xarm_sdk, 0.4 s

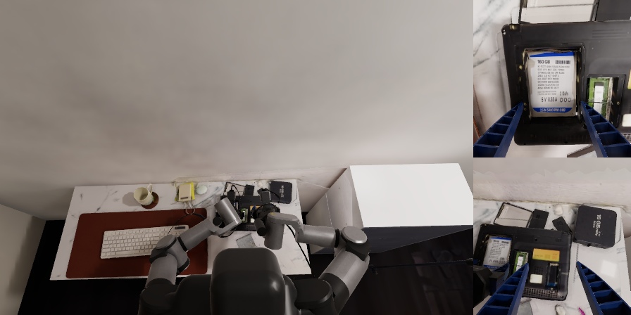R 396 -131 171, 57 5 -82, 9 -100 0, 65. L 393 24 50, 24 -1 -97, -4 -100 0, 77. Camera 53 -17 1366, 46 0 -89, -3 -100 -2
right.set_servo_cartesian([396.2, -131.3, 171.0, -179.8, -34.9, 4.8])
right.set_gripper_position(540)
left.set_servo_cartesian([392.6, 23.6, 49.9, 179.7, -14.0, -2.5])
left.set_gripper_position(642)

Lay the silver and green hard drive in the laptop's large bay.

right.set_servo_cartesian([396.4, -131.4, 171.1, -179.8, -34.9, 4.8])
right.set_gripper_position(529)
left.set_servo_cartesian([393.8, 24.0, 66.1, 179.7, -14.0, -2.5])
left.set_gripper_position(610)
